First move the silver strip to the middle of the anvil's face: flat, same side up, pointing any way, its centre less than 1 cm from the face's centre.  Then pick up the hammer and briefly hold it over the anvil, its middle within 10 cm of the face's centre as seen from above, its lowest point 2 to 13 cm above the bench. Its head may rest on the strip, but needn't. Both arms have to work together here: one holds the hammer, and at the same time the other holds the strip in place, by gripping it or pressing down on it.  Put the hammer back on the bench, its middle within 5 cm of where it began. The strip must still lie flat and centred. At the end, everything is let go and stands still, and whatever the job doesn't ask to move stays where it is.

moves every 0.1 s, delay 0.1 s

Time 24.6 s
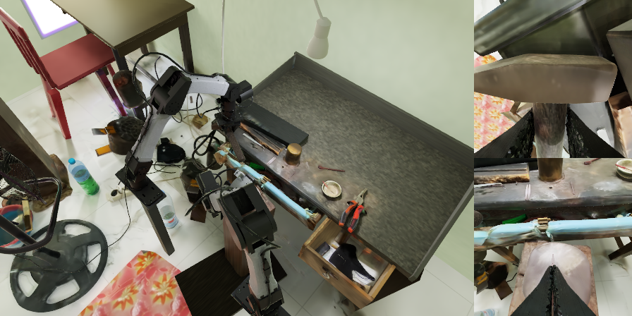C554 R512760395560557556567502425003 L494769471499600499594501534029

R500500498494498503500 L501500500500500499481
R499500498494498503500 L501500500500500499481
R500500498494498503500 L501500500500500499481
R500500497494498503500
R500500498494498503500
R500500498494498503500 L501490499
R500500498494498503500 L501480498
R500500498494498503500 L506464488
R500500498494498503500 L512447478
R499500498494498503500 L519446468500501499490
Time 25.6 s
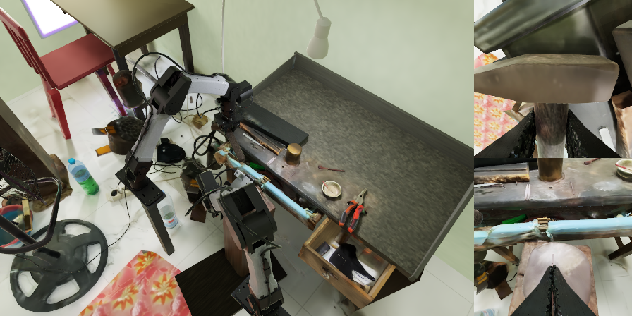C554 R512760395560557556567502425003 L492768469496600495593505536029

R499500498494498503500 L530448463503502496490
R500500498494498503500 L533454462503503494490
R500500498494498503500 L531458462503501494490
R500500498494498503500 L530460465503500493490
R500500498494498503500 L531461467504500493490
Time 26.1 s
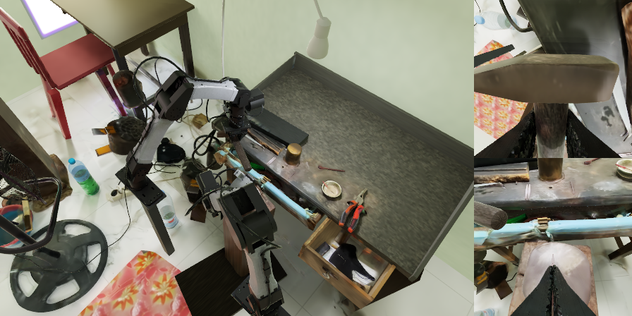C554 R512760395560557555567502425003 L501763452494600492595508531029

R500500497494498503500 L530462464503500493490
R500500497494498503500 L530464462503500493490
R500500497494498503500 L528467461502500493490
R500500497494498503500 L525469460501500493490
R500500497494498503500 L524470459501500493490
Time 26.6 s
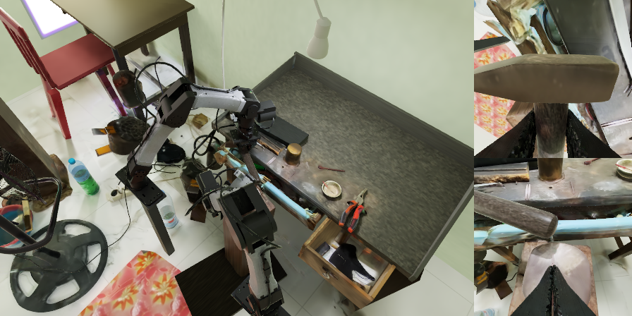C554 R512760395560557555567502425003 L510760436495600492596507528029

R500500498494498503500 L523471459501501494490
R500500497494498503500 L523471458501501493490
R500500497494498503500 L522472460501501493490
R500500497494498503500 L519475464500500494490
R500500498494498503500 L518475470500499494490
